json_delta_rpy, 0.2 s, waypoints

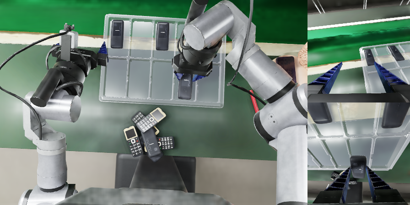R 348 -102 69, -23 8 -97, -5 -100 -7, 47. L 447 230 127, 82 -10 -57, -13 -99 -2, 103. Camera 218 5 854, 5 0 -100, 5 -100 0

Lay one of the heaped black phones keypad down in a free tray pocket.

{"right": {"position": {"x": 11.9, "y": -6.1, "z": -4.5}, "rotation": {"roll": -1.5, "pitch": -0.6, "yaw": 1.9}, "grip": 0.30}}
